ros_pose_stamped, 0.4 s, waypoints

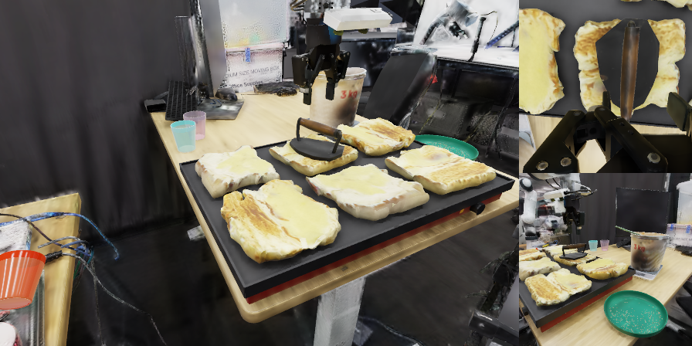R 617 -10 203, 0 0 -100, 18 98 0, 62. Camera 205 528 382, 66 -57 -48, -66 -75 -2
pose: {position: {x: 0.6172, y: -0.0102, z: 0.2033}, orientation: {x: 0.092, y: 0.996, z: 0.001, w: 0.002}}
gripper: {position: 0.0620}

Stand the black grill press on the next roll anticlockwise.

pose: {position: {x: 0.6176, y: -0.0123, z: 0.1845}, orientation: {x: 0.093, y: 0.996, z: 0.001, w: 0.002}}
